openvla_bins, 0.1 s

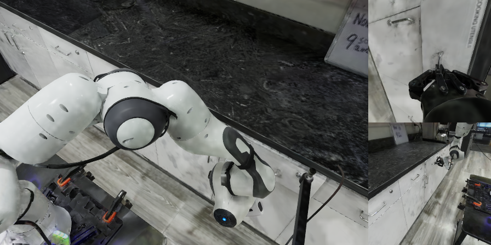R 291 170 1044, 52 -27 81, 27 -85 -46, 8. Camera 790, 0 -63 -77

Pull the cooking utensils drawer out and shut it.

129 126 129 128 128 128 1
